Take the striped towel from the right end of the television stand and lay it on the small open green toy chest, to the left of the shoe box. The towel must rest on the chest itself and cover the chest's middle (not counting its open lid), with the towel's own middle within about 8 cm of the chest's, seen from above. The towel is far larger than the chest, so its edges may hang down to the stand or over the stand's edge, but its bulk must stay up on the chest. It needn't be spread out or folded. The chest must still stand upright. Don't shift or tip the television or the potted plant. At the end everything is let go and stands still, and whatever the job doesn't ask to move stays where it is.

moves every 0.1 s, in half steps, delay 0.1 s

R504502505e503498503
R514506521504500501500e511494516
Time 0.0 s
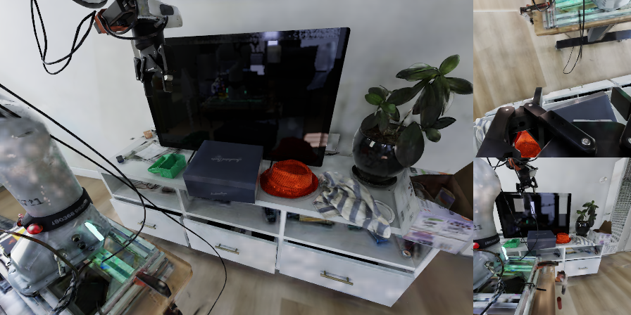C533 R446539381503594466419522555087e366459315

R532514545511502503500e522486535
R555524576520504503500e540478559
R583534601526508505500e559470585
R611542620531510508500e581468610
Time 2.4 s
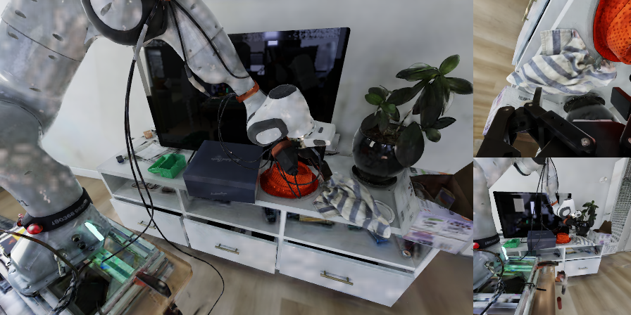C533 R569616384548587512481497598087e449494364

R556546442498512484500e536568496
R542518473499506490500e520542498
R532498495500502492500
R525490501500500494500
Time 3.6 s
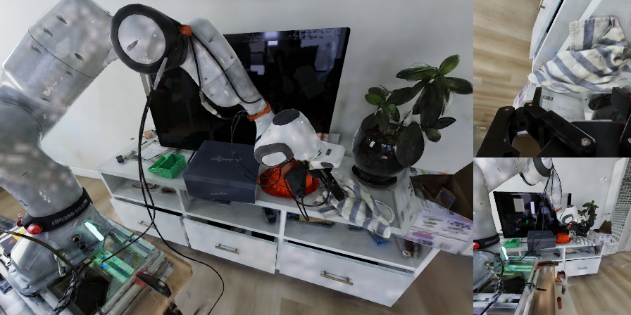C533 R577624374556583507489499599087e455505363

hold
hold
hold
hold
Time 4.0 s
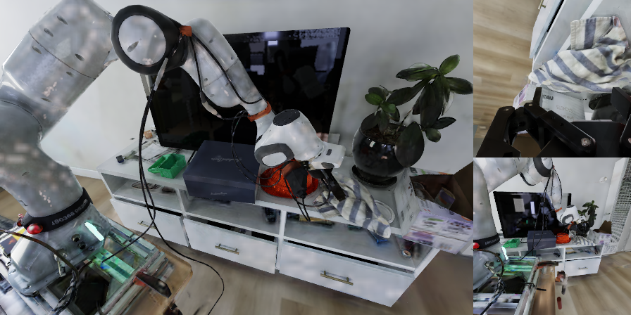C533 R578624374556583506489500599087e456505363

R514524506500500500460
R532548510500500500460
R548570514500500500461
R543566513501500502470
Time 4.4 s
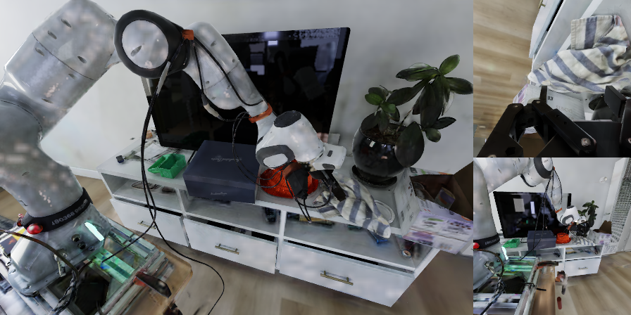C533 R580626374556582506489500599070e457508363

R548574515501500502480
R554576520501500502489
R552566523
R548568522
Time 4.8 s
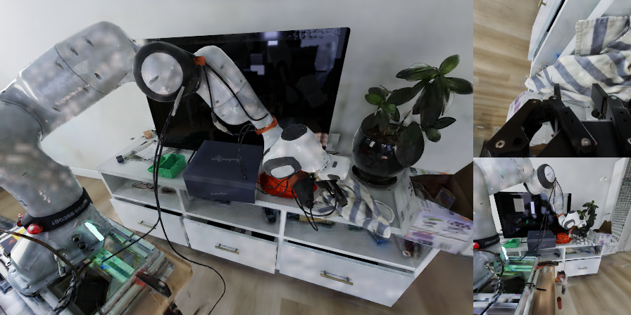C533 R585636375556582506488501599045e460520364

R543570521
R532554518
R529552515
R524548512
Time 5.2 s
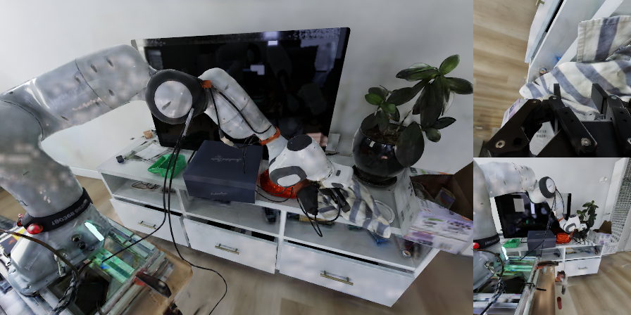C533 R590645376557582506488501599045e461533365

R520544511
R517536510
R513532511
R513528509
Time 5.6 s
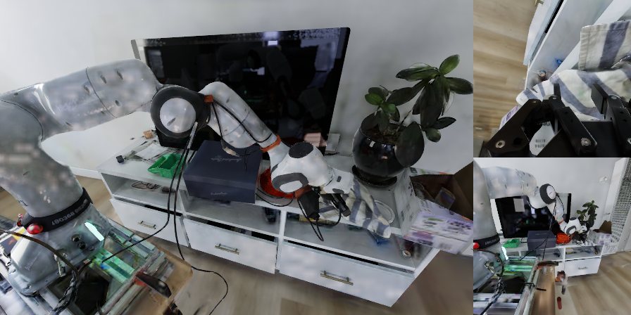C533 R592650377557582507488501599045e461541364

R510526507
R509526508
R508526506
R508526506
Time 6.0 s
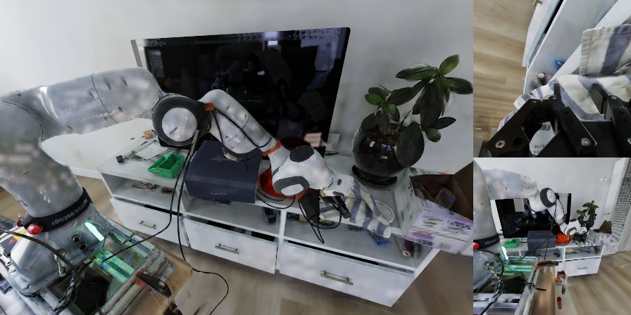C533 R593653377557582507488500599045e461545364

R505522505
R504516505501502504476
R501512504501502504476
R501510504500502506479
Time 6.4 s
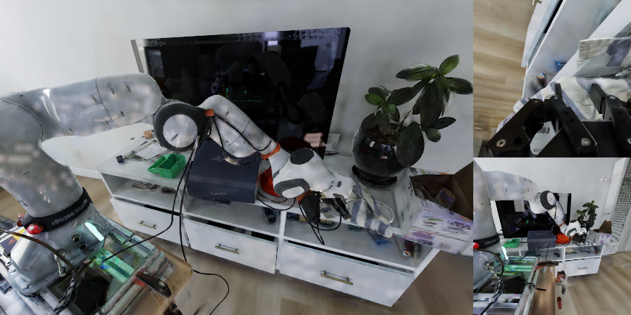C533 R594655378558581507487500599038e460549363

R501508502500502506488
R500508500
R498508501
R498508501
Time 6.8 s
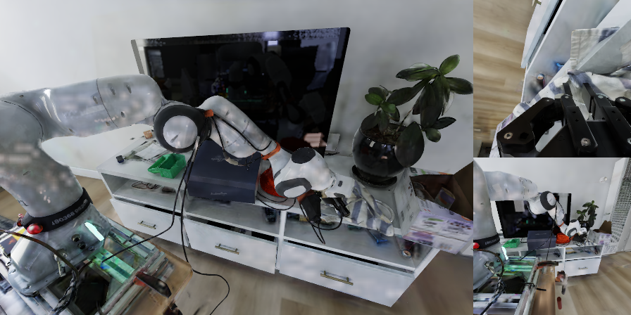C533 R594655378556582507487500599021e460550363

R498506501
R498506499
R496504499
R496504499
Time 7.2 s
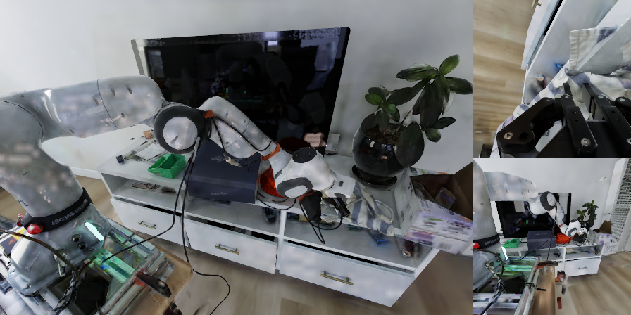C533 R594656378556583507488500599021e460550363

R496504499
R496504499
R498502499
R498502499
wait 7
R498502499483474499500
R498502499465446495500
R498502499451426495500
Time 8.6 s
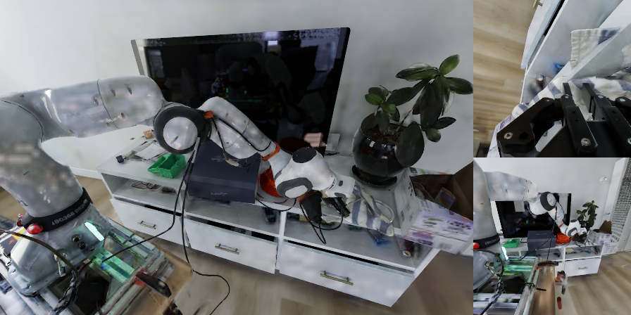C533 R594656378555583506482504598021e460550362

R497502497446416493500
R497502497461438494479
R496504493478462496479
R496504493491482498482
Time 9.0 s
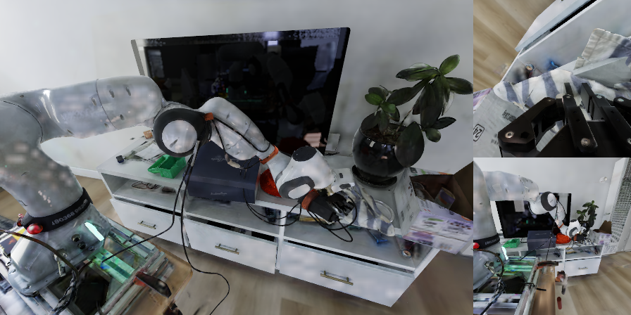C533 R595656379555583506451527583015e461550361

R493504496498490499489
R494504500499492498491
R494504502499494498491
R494502502499496498491
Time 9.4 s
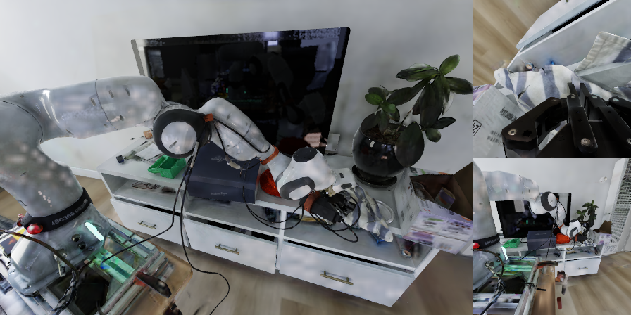C533 R595656378555583506448529580009e461550360

R494502502
R494502502
R494502502
R494502502
R494502502
R494502502
R494502502
R494502502
R494502502
R494502502
R494502502
R494502502
R494502502
R494502502
R494502502
R494502502
R494502502
R494462502
R494420502
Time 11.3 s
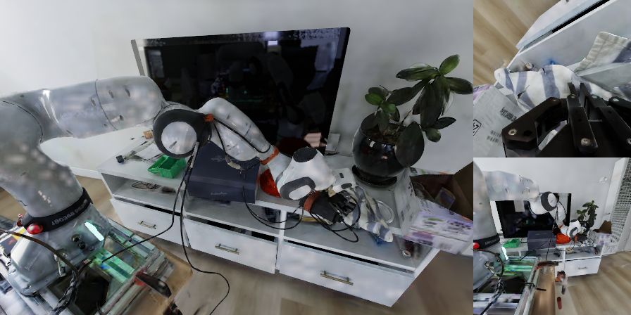C533 R595656378555583506447529580009e461549360

R492374502
R494334508
R491358513
R481352520505494503491
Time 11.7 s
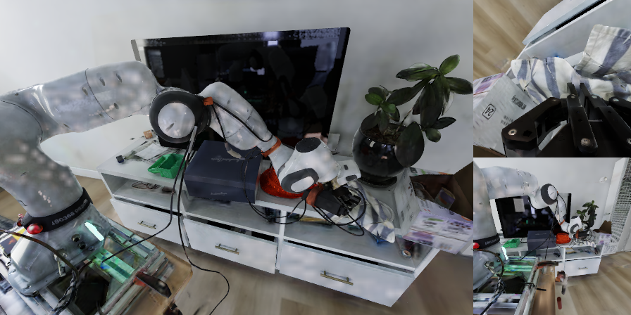C533 R596644376555583505448530580009e462539361

R471350523506496507491
R466338526510496512491
R465322529512496513491
R466360526509494510491
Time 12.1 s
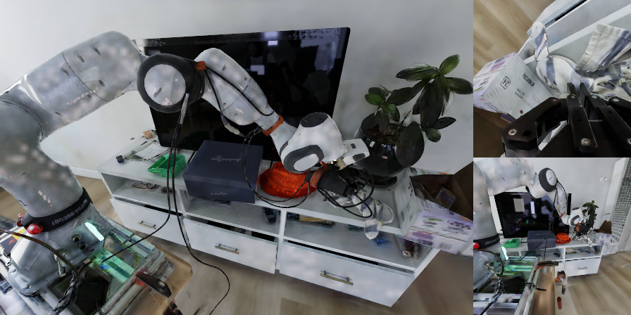C533 R596629378554584506448528581009e461524361

R464360527512494511491
R465358529512496511491
R465342531514496513491
R466324535516496512491
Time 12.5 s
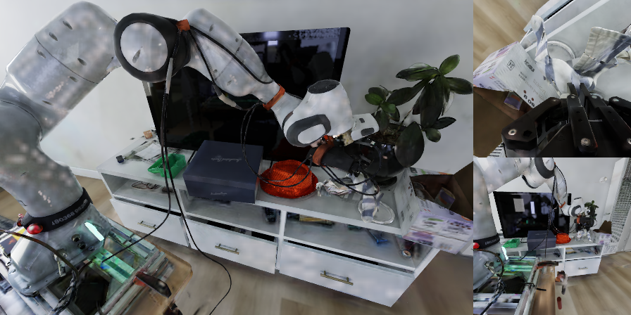C533 R593608381547588510446520582009e457507360

R470362527513496509491
R471360529515498508491
R469360532515500508491
R471344535517500510491
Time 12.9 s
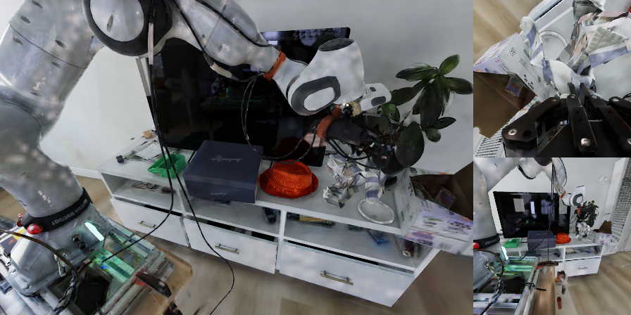C533 R591589383542590513444514582009e452496359

R474326539518500512491
R482360532516500506491
R486358533516500506491
R486356533517500508491
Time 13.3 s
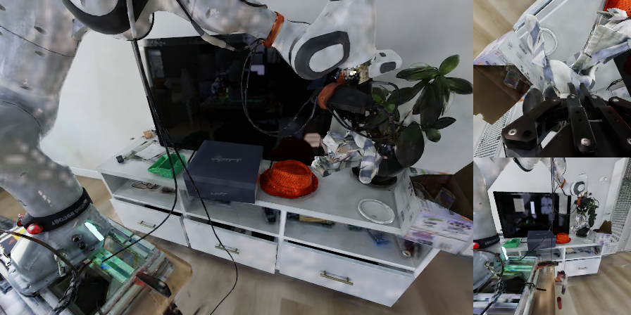C533 R587570385536592517444507583009e448488357

R492388531516500504491
R500416529513498501491
R503448524512498497491
R505468524510498497491
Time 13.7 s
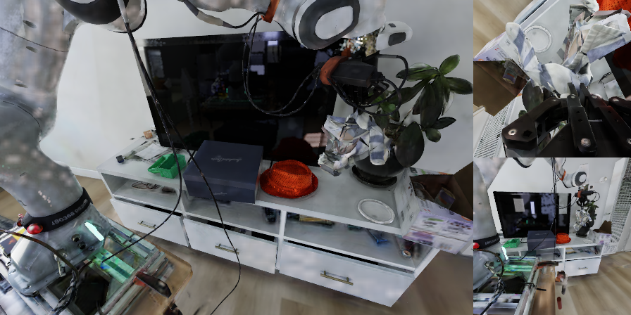C533 R585557387532593519444502583009e446485356

R505472524510498497491
R507472523509498495491
R507474519507498496491
R506478513505498496491
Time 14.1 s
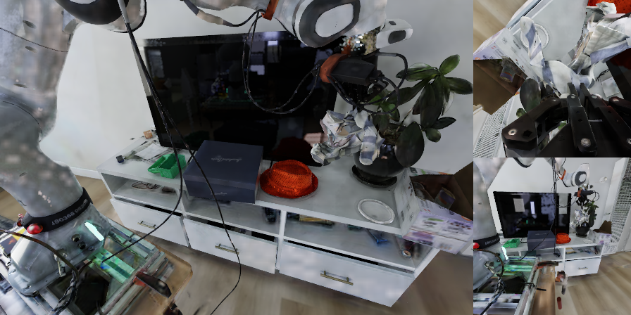C533 R585556388532592521444500583009e446485356

R504486505
R501492502
hold
hold
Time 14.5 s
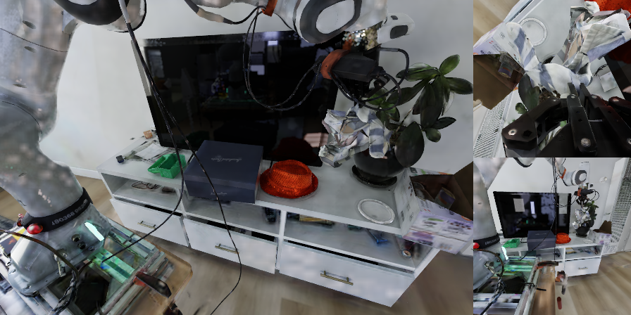C533 R586554390533591523444499583009e446485355

hold
hold
hold
hold
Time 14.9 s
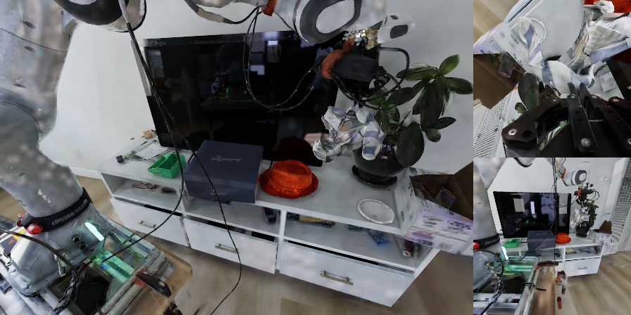C533 R586554390533591523444499583009e446485355

hold
hold
hold
hold
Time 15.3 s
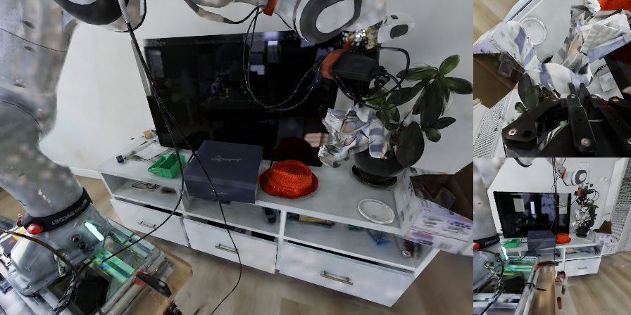C533 R586554390533591523444500583009e446485355

hold
hold
hold
hold
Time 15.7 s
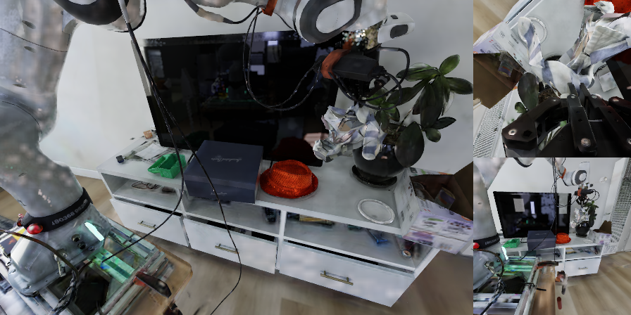C533 R586554390533591523444500583009e446485355

hold
hold
hold
hold
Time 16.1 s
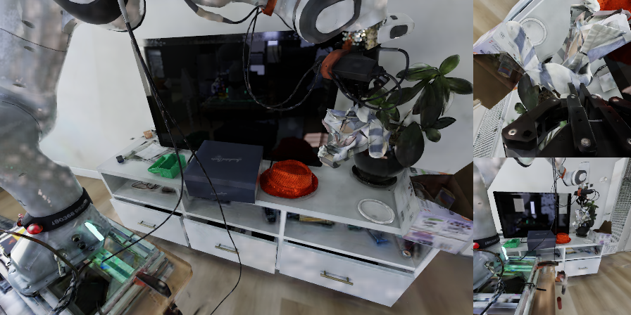C533 R585554390533591523444499583009e446485355

hold
hold
hold
hold
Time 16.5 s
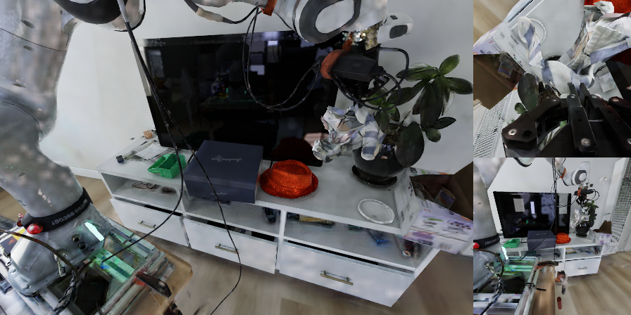C533 R585554390533591523444499583009e446485355

hold
hold
hold
hold
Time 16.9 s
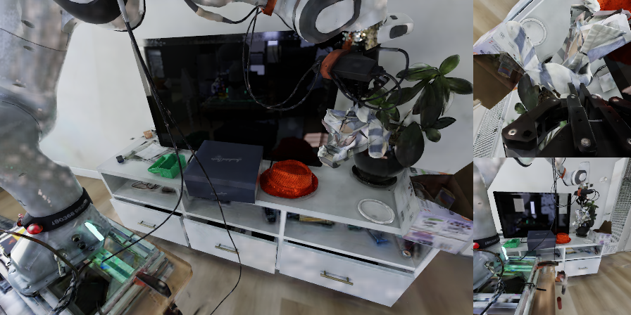C533 R585554390533591523444499583009e446485355

hold
hold
hold
hold
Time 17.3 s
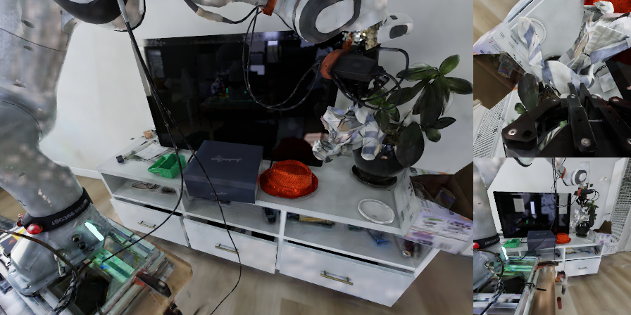C533 R585554390533591523444499583009e446485355

hold
hold
hold
hold
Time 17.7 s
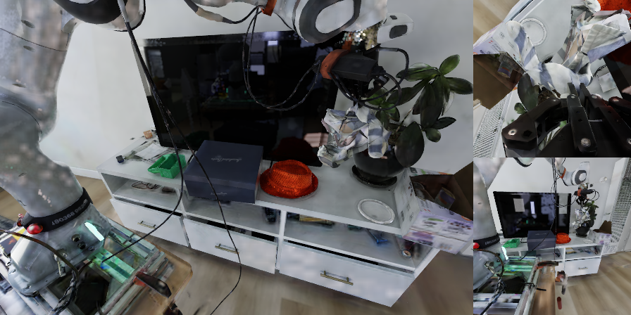C533 R585554390533591523444499583009e446485355

hold
hold
hold
hold
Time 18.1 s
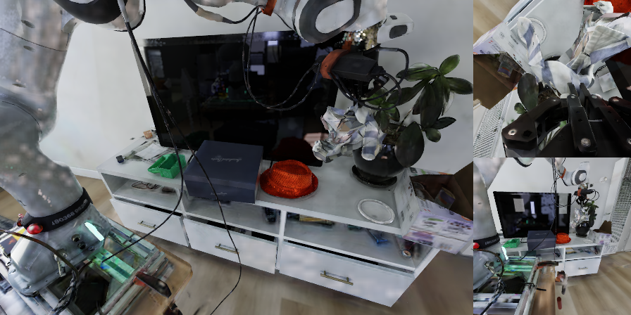C533 R585554390533591523444499583009e446485355

hold
hold
hold
hold
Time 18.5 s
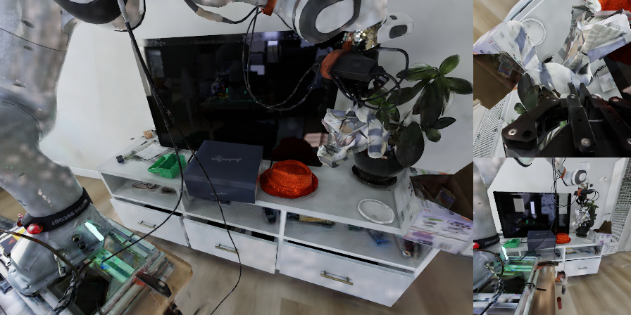C533 R585554390533591523444499583009e446485355

hold
hold
hold
hold
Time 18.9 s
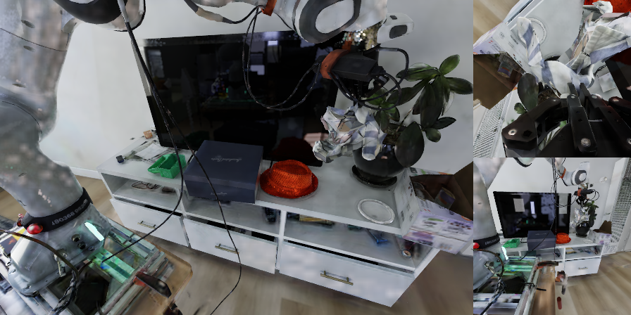C533 R585554390533591523444499583009e445485355

hold
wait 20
R472502512500496500491
R444502524500494500491
R419500536498490501491
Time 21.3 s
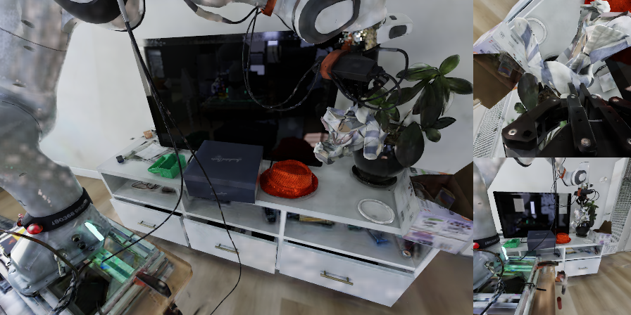C533 R585554390534591523443500582009e445484356

R399496539499488502491
R389492540499486502491
R383492535499486502491
R405492523499490502491
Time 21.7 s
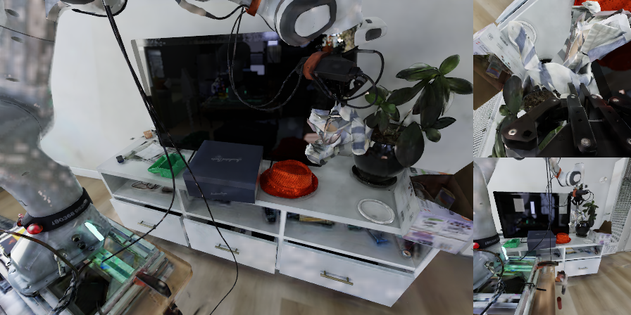C533 R575555397532591524439500579009e438477357

R405494523499490502491
R403496525499488502491
R397498531498486501491
R414496527498488501491
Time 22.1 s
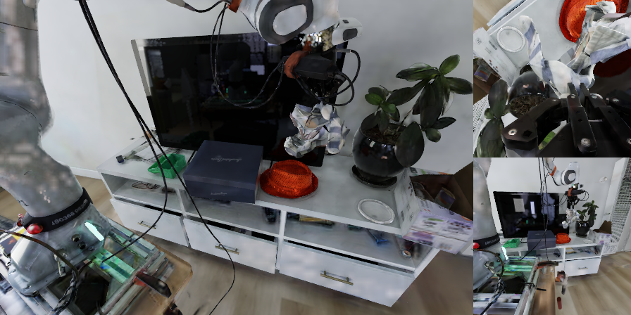C533 R563554401530592526436499577009e430471356

R412496527498488501491
R408494528496488501491
R401494532496488501491
R418494525496490499491
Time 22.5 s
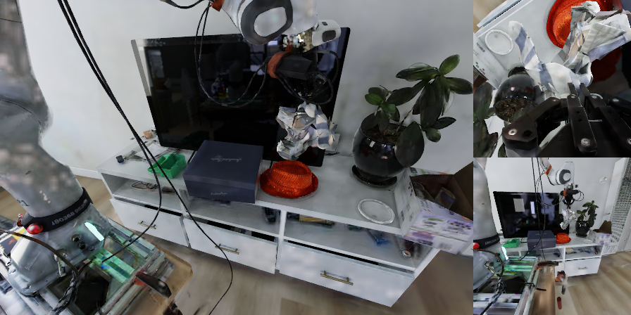C533 R551555406528592527432499573009e423466355

R416494526496488499491
R412494525496488499491
R404496529496486499491
R421494522495488497491
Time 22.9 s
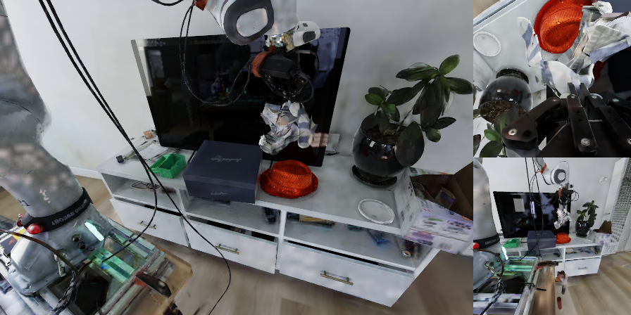C533 R542555411526592529429498570009e417463354

R417494524493488498491
R413494525493488498491
R406494529493488498491
R424494524495490497491
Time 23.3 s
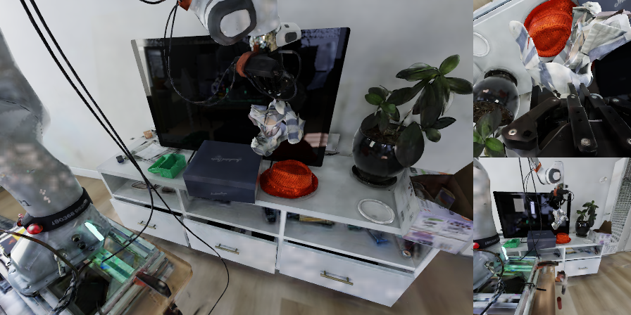C533 R529555416524593529425498566009e410459353

R420492525496490499491
R417494524496492499491
R408494528496490499491
R426494523495492497491
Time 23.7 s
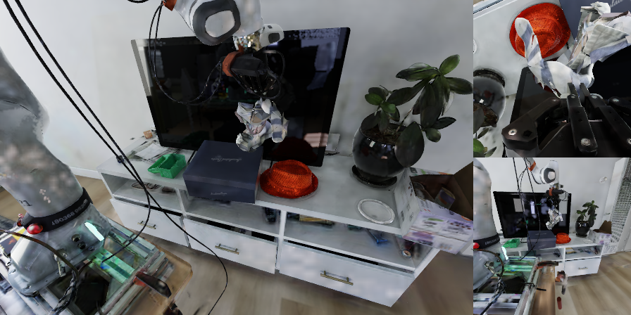C533 R518555421521593530421498561009e404457351

R422492524495492497491
R418492525495494497491
R409494530496492499491
R426494523495494497491
